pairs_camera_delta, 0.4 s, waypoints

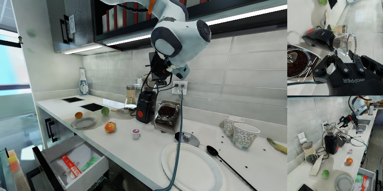R 79 -101 579, -28 25 93, -10 -97 23, 47. Camera 355, 4 -98 -21

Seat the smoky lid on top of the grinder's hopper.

position x=-1 y=-34 z=-7 rotation rx=+3.0 ry=-0.5 rz=+0.7 grip=-1
